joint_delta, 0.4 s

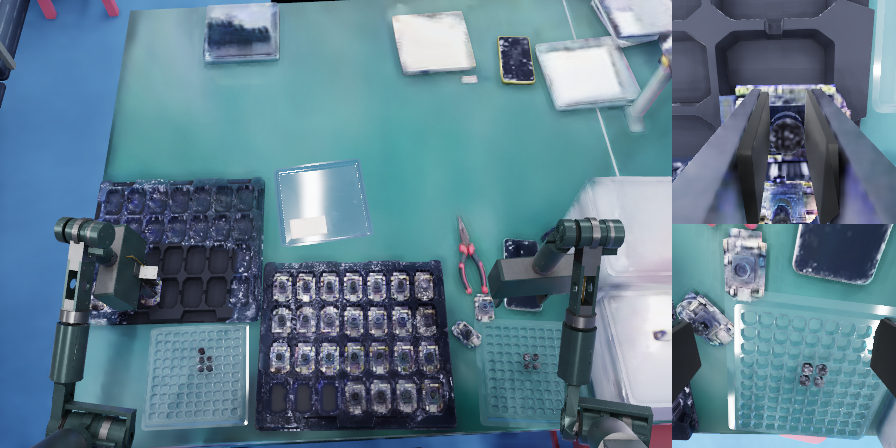R joints -70 73 99 -111 17 133 -5, 426 -414 131, -1 1 -100, 3 -100 -1, 80. L joints -115 -91 100 -91 -17 114 75, 515 350 70, -1 -22 -98, -100 4 0, 15. Camera 31 -48 1245, 46 -1 -89, -5 -100 -2

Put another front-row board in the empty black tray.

L496510467503496500530494
